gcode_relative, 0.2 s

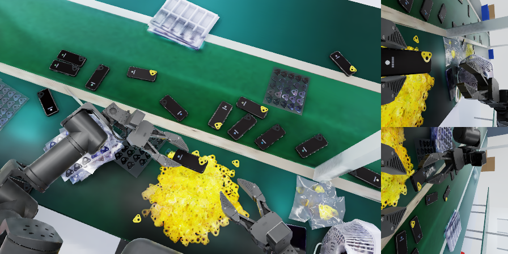R 316 -75 150, 54 76 -36, 82 -57 1, 55. L 370 98 90, -7 -92 -38, -99 10 -7, 46. Camera 152 -13 950, 35 13 -93, 35 -94 0

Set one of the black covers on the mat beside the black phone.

T1 G91 G1 X-10.0 Y45.2 Z3.3 A1.7 B-3.3 C11.2 S37.1
T2 G91 G1 X-22.6 Y-1.6 Z1.3 A-1.3 B-1.8 C-8.4 S1.0
